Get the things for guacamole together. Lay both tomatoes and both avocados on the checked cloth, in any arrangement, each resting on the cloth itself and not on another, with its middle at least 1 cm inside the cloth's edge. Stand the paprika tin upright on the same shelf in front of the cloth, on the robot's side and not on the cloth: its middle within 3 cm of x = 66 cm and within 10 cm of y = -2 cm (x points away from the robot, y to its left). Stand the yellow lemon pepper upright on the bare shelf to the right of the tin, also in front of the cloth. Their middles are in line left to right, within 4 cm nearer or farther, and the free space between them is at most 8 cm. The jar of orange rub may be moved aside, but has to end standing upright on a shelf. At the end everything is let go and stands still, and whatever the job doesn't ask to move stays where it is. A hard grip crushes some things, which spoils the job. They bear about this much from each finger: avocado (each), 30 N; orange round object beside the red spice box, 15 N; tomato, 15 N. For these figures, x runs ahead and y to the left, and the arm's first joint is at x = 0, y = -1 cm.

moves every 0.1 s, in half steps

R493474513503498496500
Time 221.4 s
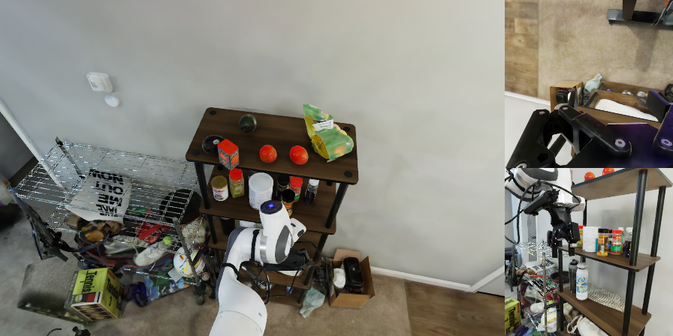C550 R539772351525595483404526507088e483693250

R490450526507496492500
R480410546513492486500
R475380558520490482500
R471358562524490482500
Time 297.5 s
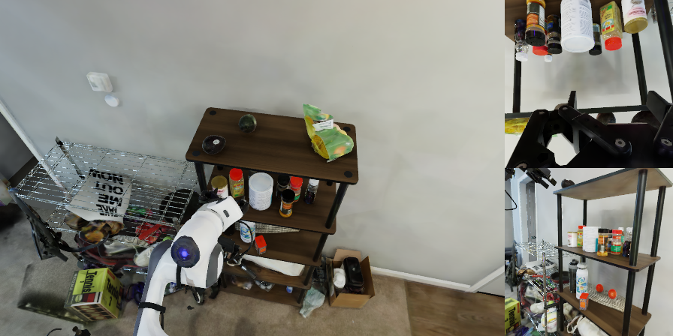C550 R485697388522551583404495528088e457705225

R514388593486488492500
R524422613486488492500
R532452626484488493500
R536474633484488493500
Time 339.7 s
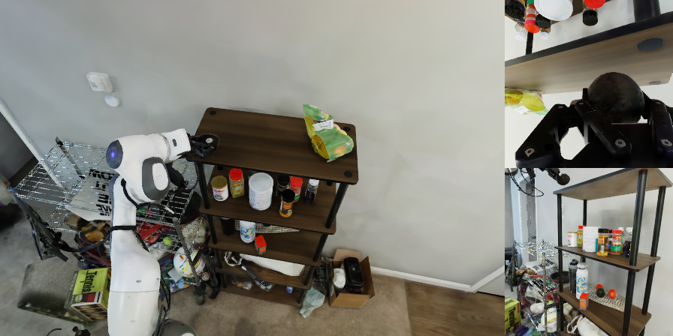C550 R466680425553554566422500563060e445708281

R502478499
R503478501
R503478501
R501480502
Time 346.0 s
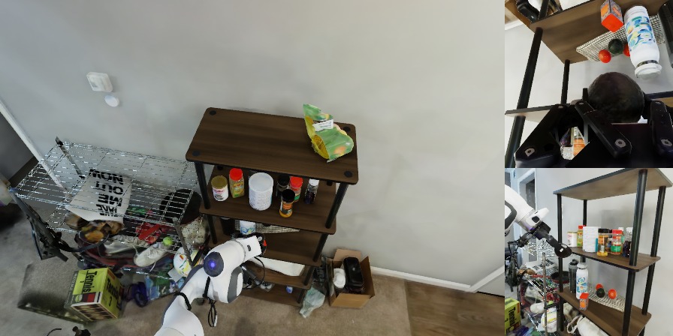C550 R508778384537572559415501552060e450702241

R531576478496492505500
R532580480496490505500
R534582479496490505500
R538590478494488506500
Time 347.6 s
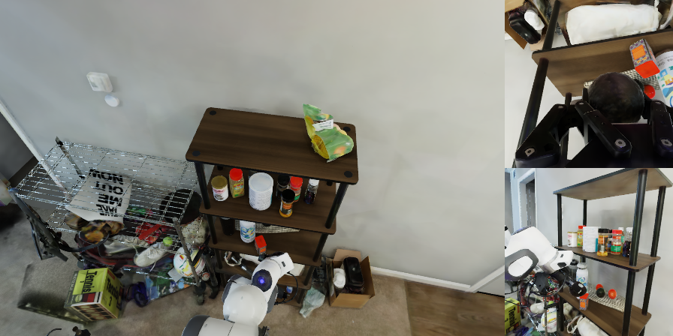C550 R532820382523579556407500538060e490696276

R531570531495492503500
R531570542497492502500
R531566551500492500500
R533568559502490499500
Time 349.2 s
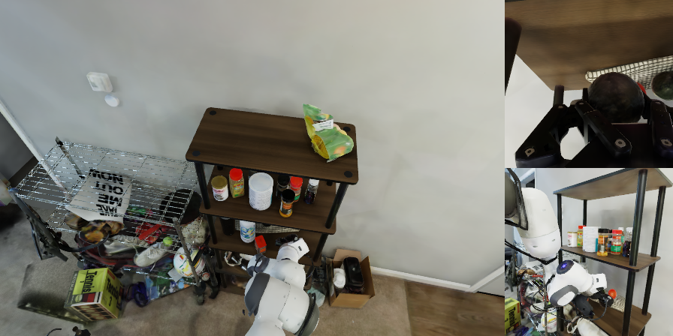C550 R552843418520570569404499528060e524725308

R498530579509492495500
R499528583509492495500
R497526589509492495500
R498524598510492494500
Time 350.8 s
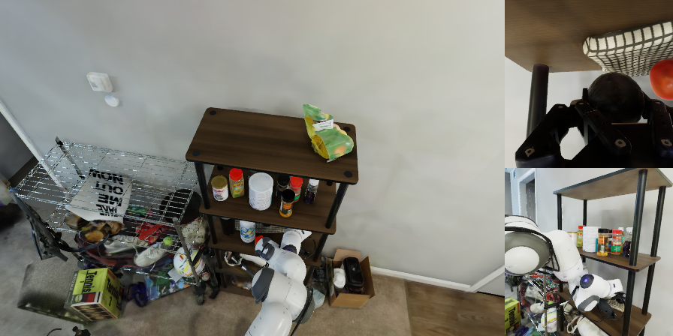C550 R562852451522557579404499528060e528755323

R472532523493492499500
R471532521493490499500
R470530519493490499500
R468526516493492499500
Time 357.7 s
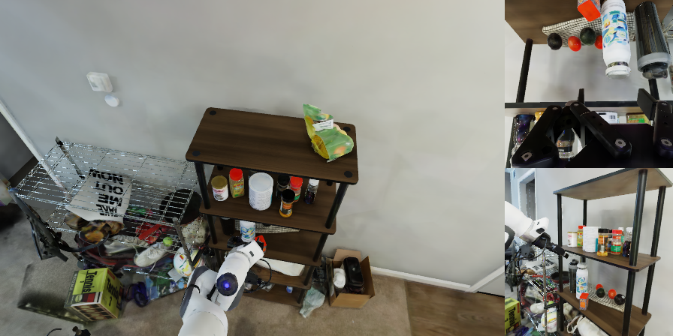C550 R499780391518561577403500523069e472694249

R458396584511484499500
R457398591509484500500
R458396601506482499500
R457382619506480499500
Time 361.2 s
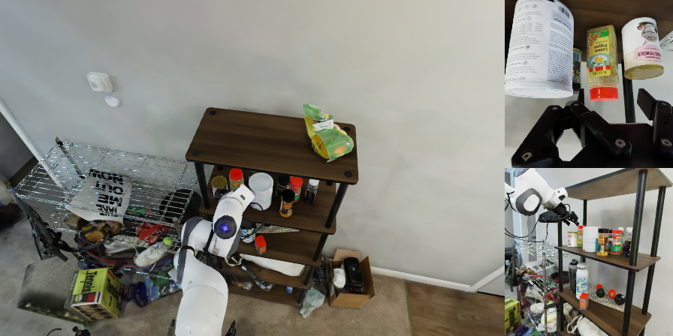C550 R485744425503556583400500503069e474694261

hold
hold
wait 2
R501506527
R502510552
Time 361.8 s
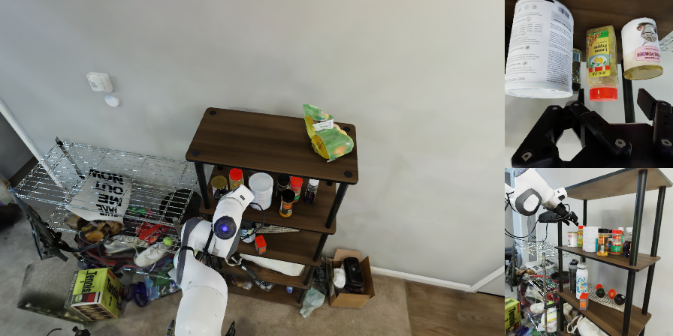C550 R485744425503556583400501503069e474694262

R503514579
R506514596
R509510601
R511504593502500508500
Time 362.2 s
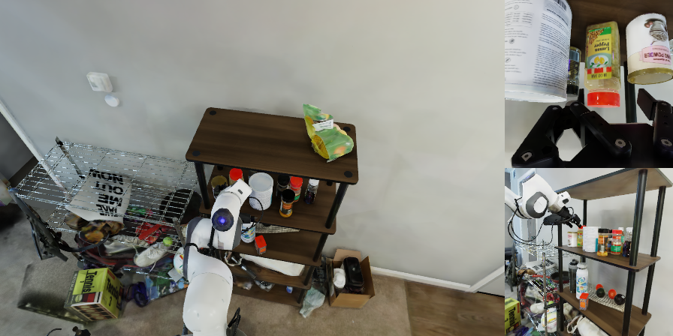C550 R484747434504557582400504503069e477695270

R511498581502500508500
R510494570503500510500
R508492560503502510500
R508492551502502508500
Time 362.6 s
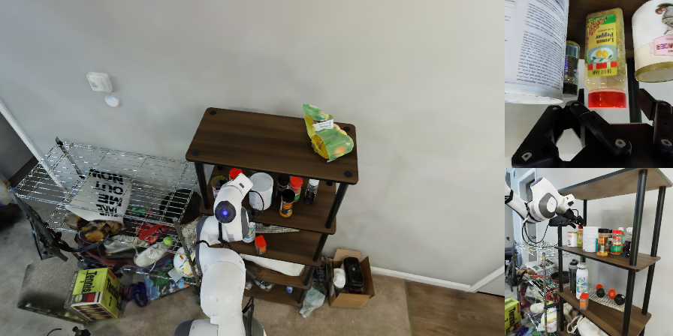C550 R484748441503556583400503502069e484696278

R507492544501502506500
R512494542501502506500
R513496539500504504500
R514498538498504505500
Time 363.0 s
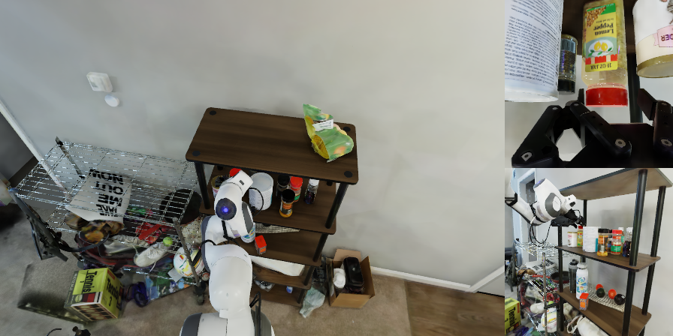C550 R484748445502555584400502502069e488697281

R513500532498504505500
R515500526497504504500
R514500522497504504500
R514500517497504502500
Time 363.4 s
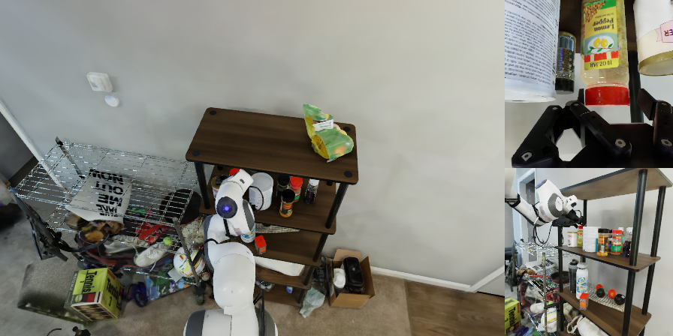C550 R484748446501554584400501501069e490698283

R515500514497504502500
R515500514497504502500
R514500513
R509502511
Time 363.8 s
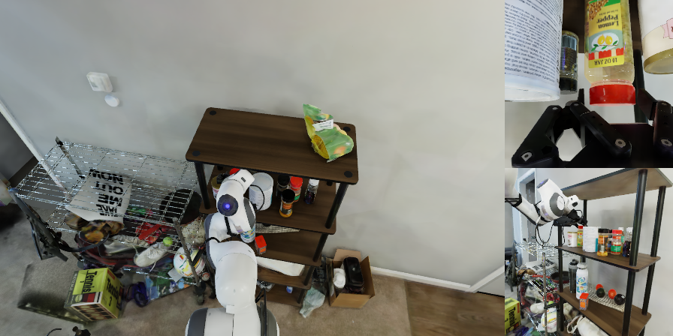C550 R486748448502555583400501503069e491698284

R504502507
hold
hold
hold
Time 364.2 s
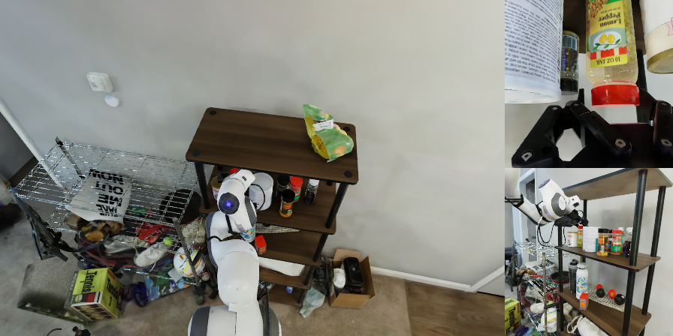C550 R486748449502556583400500503069e492698285

R500498496
R500500496
R500500496
R500500496
R500500496
R500500496
R500500496
R500500496
R502500495
R502500495
R503500496
R503500496
R503502496
R503502496
R503502496
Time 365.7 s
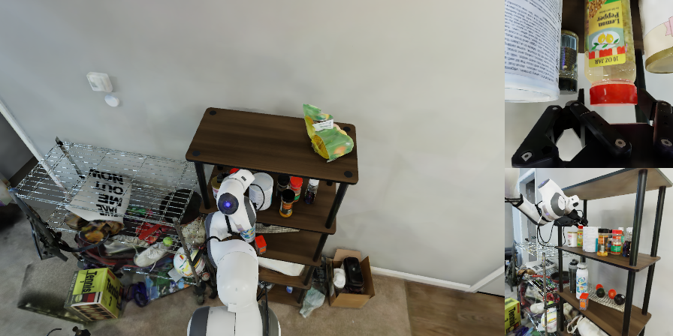C550 R485748448502556583400500503069e492698285

hold
hold
hold
hold
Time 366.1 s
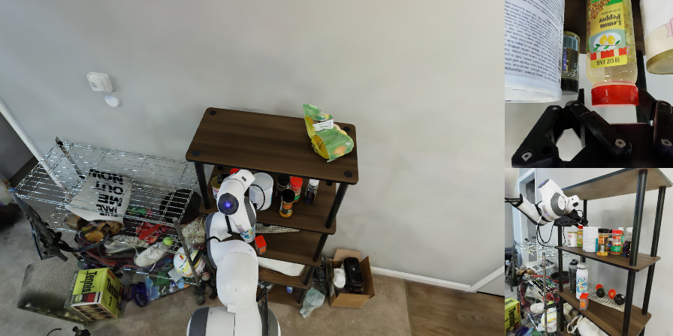C550 R486748448503556583400500503069e492698284

hold
hold
hold
R498500501500500500475
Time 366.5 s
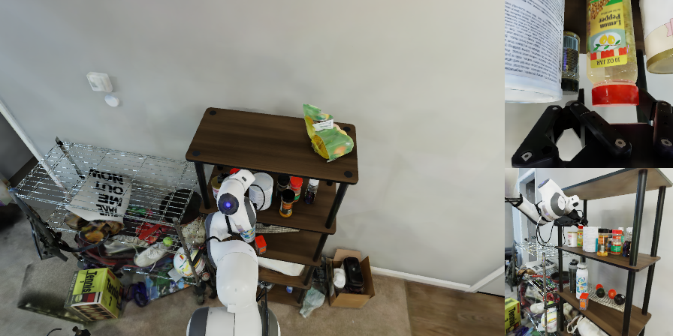C550 R486748448503556583400500503068e492698284

R498500501500500500475
R498500501500500500478
R498500501500500500488
R498502501500500500489
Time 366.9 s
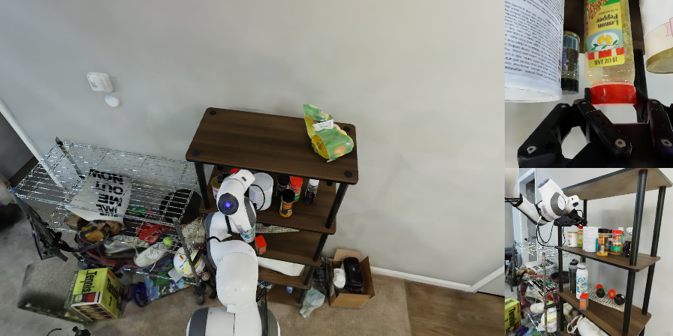C550 R486748448503556583400500503055e492698284

R498502501500500500489
R498502501500500500489
hold
hold
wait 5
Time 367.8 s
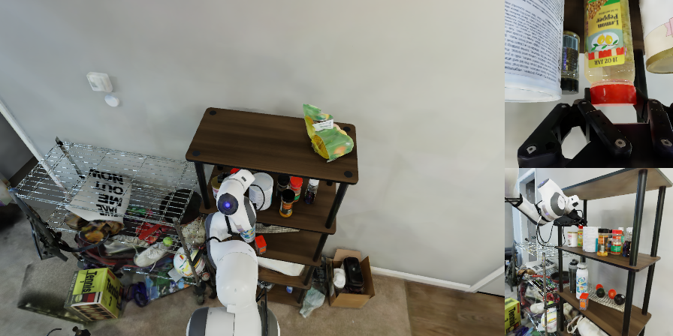C550 R486748448503556583400500503055e491698284

hold
R499494494
R501486486
R502486478
R503484473
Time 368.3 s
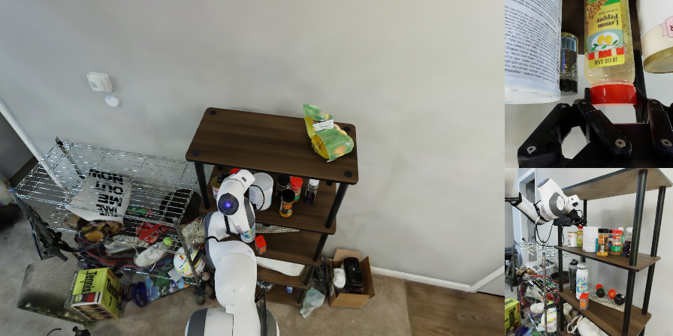C550 R485748447502556583400498503055e490698283

R505482472
R507482471
R509480472
R510478474
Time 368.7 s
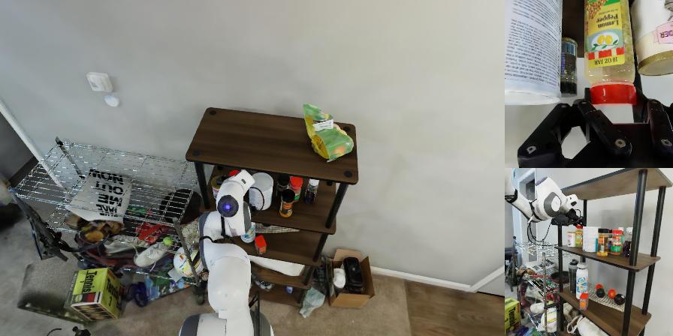C550 R485748444501557582400498503055e487697280

R512480480
R511480487504500495490
R509480492504500495490
R510478497505500497490
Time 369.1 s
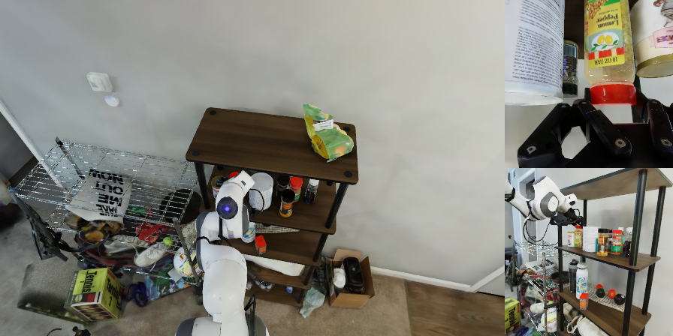C550 R485748442502558582400499503055e485696278

R511478499505500497490
R511478499505500497490
R509480500505498497490
R504482500
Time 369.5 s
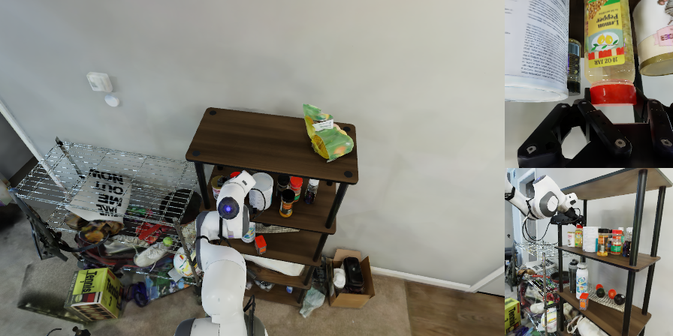C550 R486746442502557582400499503055e484696278

R500486500
R498492501
hold
hold
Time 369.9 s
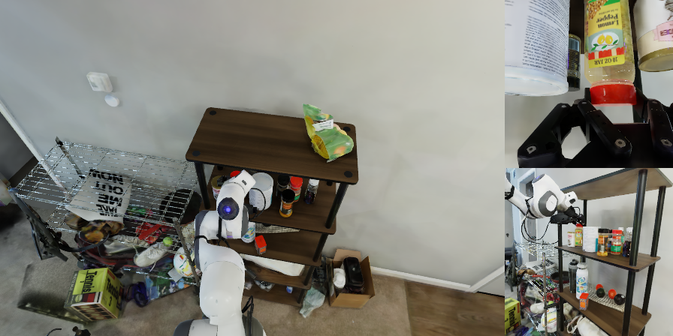C550 R486745442502556583400500503055e484696277

hold
hold
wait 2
R499496473500506500490
R497490446500514500490
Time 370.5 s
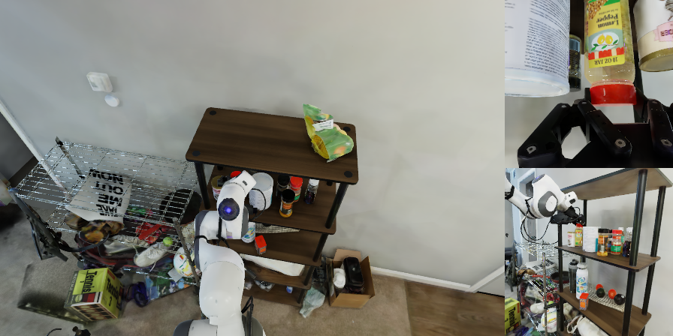C550 R486745441503556583400499504055e482696276

R495484418499518498490
R495480397498522497490
R497476385498526497490
R501482408496520497490
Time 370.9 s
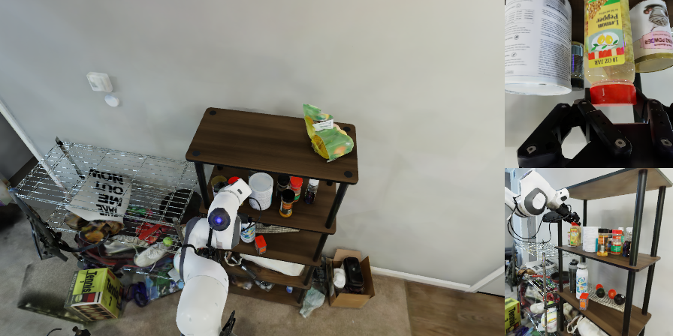C550 R485742430509555583401500512055e472695266

R503484404495522498490
R504486401494524501490
R504486392495526503490
R502488409495522503490
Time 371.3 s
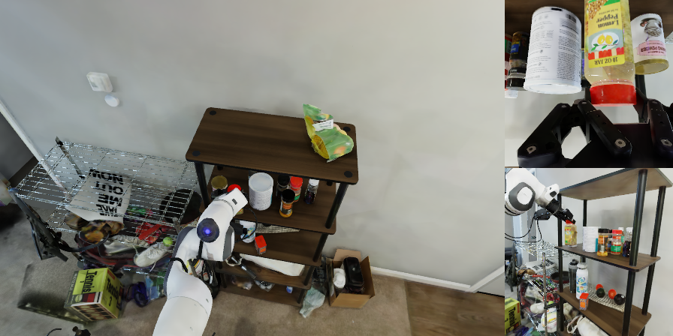C550 R485740418517555582402501521055e461697255

R500486406495522503490
R500486402495524503490
R499484393495526503490
R500486410497522504490
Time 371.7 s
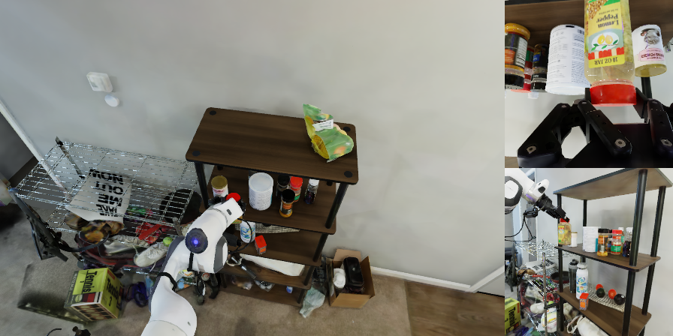C550 R485738407525556579404501530055e452701243

R504498406496522505490
R510512403494524506490
R515524395492524507490
R511518418494520506490e473538432
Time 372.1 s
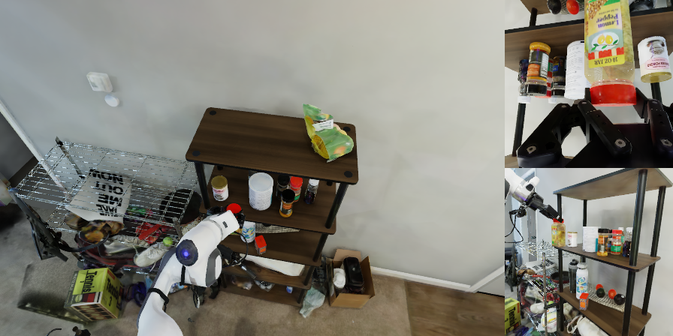C550 R487740395532558575408501539055e445707234

R517534436494516506490
R523554451492512507490
R534574458488512507490
R526560469490508506490
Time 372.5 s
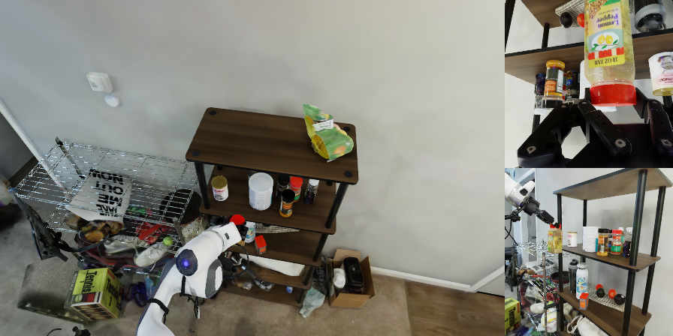C550 R491748388536561571410501544055e443710229

R525562479491506508490
R522564486492504507490
R524574489493504508490
R516562496495502507490
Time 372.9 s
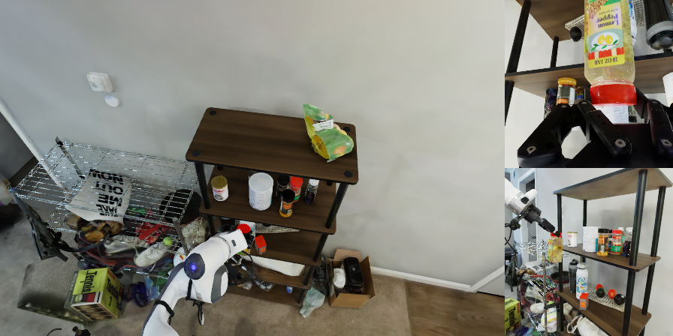C550 R496758384537564567412502547055e443710229

R516568500494502510490
R515574503494502510490
R517582502494502510490
R512566505495500507490
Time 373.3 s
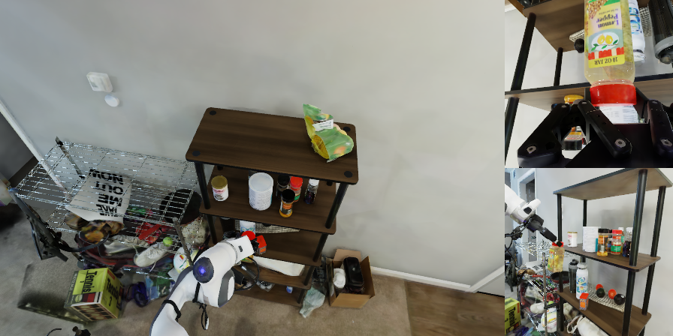C550 R500769382536567564412502548055e446707233

R515570506493502508490
R517574506493502508490
R524582505493502508490
R517566506495502507490
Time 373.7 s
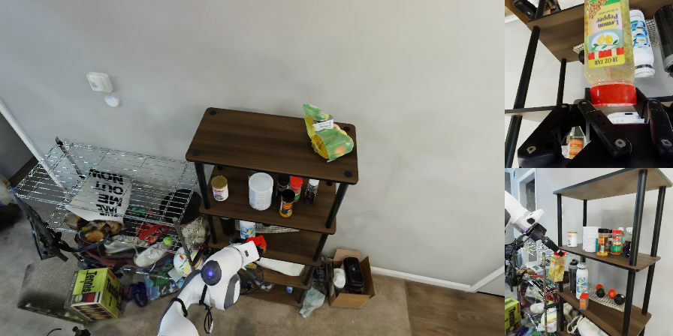C550 R505780381536570561413502549055e448704238

R517572506493500508490
R517576506493500508490
R520586507491500508490
R514570508492500507490
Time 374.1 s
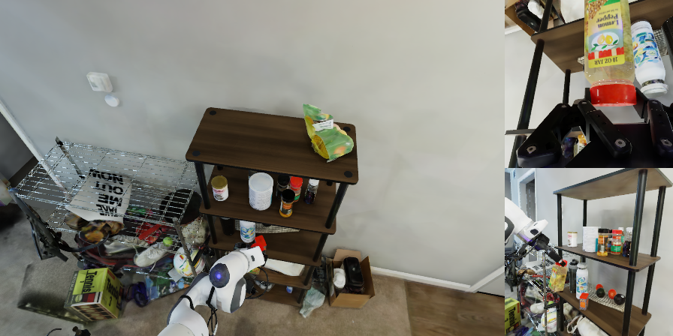C550 R509790379535573558414501551055e452701245

R518572511492496507490
R522574515492494507490
R527584515491492505490
R519570517491494505490
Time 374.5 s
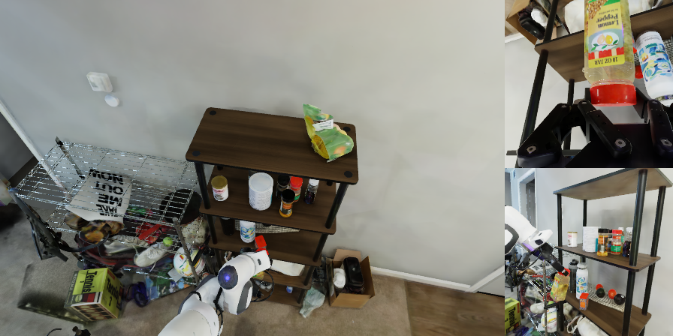C550 R515800378534576556414501551055e458698254

R525566532494486506490
R531560547496476505490
R541562560498470505490
R544562578503466505490
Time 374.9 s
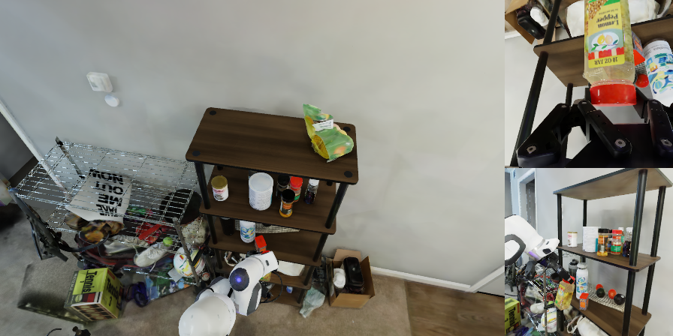C550 R521808381531576557410503544055e469696265

R541562594507462505490
R532554597510462506490
R523552606515460506490
R518550614517458506490
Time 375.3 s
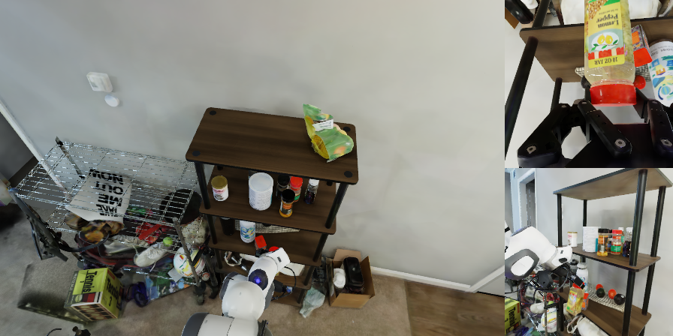C550 R529815390522573564404504529055e492697278

R512544603517462506490
R513546605520462507490
R517548608524460505490
R511542597521464504490
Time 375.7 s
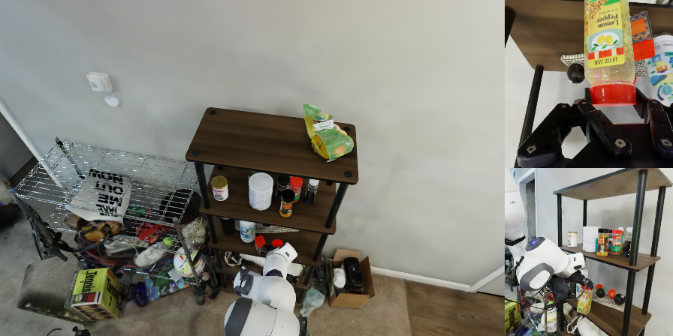C550 R533820401510568573401503511055e514704285

R511544597522466506490
R508542592522466506490
R505538587522468506490
R503532571517476506490
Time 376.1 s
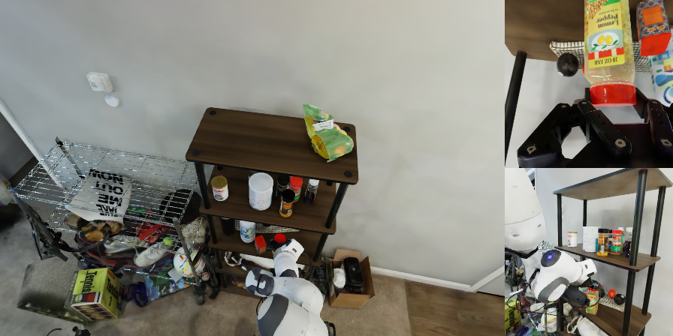C550 R536825410499562579400502497055e532716288

R497536557513482507490
R490536543510486506490
R482534533507486505490
R481532527506488503490
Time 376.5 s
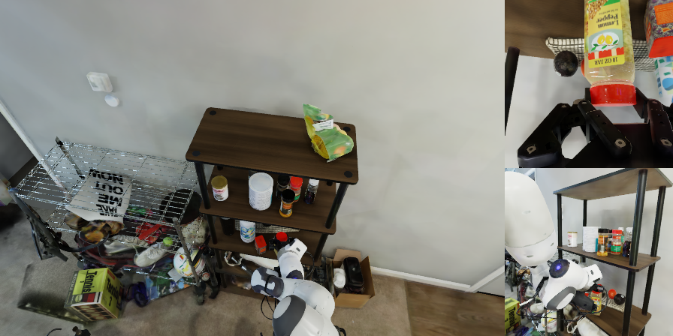C550 R538829415495559581400501493055e541724289

R482530521505490504490
R483530519505490504490
R485530518504490503490e535550505
R486530515504492503490
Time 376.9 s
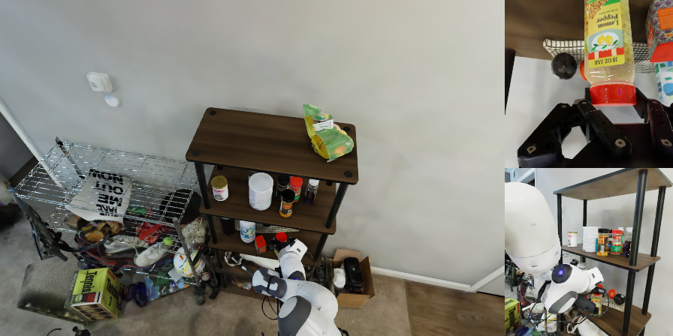C550 R538832415493558581400501490055e544728289

R483524514504492503490
R481518515505494504490
R479510516503494505490
R478506514503494505490
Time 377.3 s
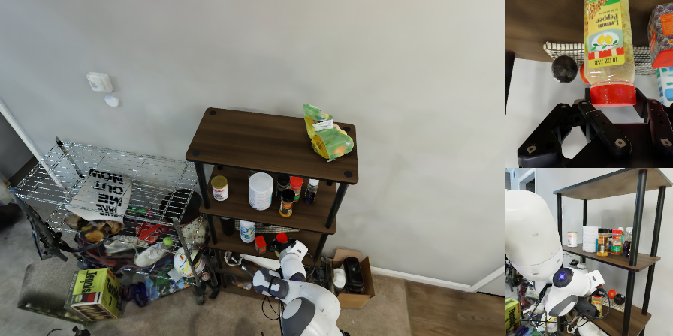C550 R539834416492557582401501490055e547731289

R478506514502494503490
R477506513502494503490
R481508511
R486508508
